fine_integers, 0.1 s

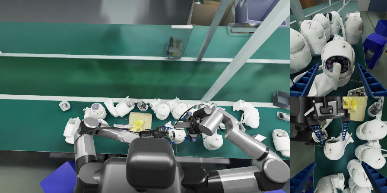R 284 -237 294, 9 23 -97, 99 10 12, 100. L 267 -182 164, 21 -93 -32, -98 -22 0, 82. Camera 40 -16 1243, 42 2 -91, 4 -100 0
28362,-23742,29353,-20234,-22599,-3578,10020,26736,-18236,16383,16291,-13070,11707,8180

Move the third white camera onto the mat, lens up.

28352,-23737,29351,-20236,-22581,-3566,10100,26798,-18555,16368,16297,-13040,11721,8238
